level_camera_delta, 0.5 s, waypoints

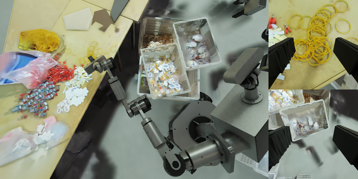R 620 786 674, -18 96 22, 9 -21 97, 72. L -280 968 405, -34 82 45, 79 -1 61, 71. Camera 1024, 0 98 22, 100 0 0

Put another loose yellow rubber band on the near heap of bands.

R500500500500500500500 L530499516500505501501
